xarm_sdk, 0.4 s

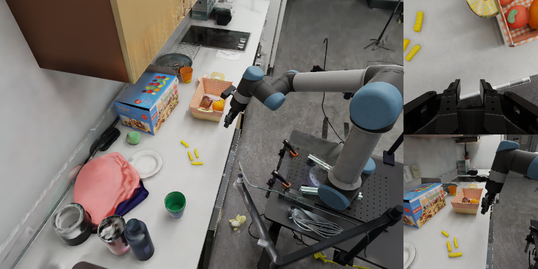R 559 84 301, 23 16 -96, 4 -99 -16, 30. Camera 141 890 1188, 39 -55 -73, -81 -58 0
arm.set_servo_cartesian([558.8, 83.6, 300.8, -170.7, -13.6, 0.0])
arm.set_gripper_position(299)

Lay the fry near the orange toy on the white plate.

arm.set_servo_cartesian([566.2, 90.6, 306.1, -170.9, -13.4, -0.4])
arm.set_gripper_position(302)
